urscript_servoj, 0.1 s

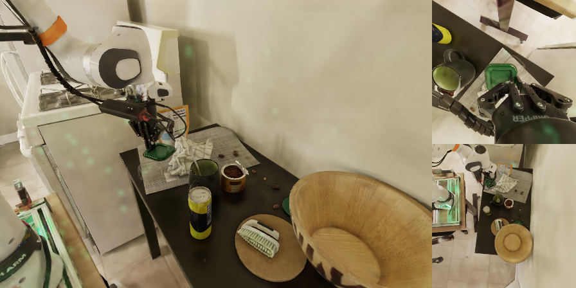R joints 18 -6 2 -153 0 148 0, 392 144 134, 0 0 -100, -34 94 0, 13. Camera 131 -425 522, 60 60 -54, 72 -70 2
servoj([0.3131, -0.1014, 0.0394, -2.6678, -0.0030, 2.5767, 0.0034])
rq_move(218)

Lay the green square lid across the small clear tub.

servoj([0.3324, -0.0357, 0.0808, -2.6876, 0.0028, 2.6541, 0.0515])
rq_move(255)
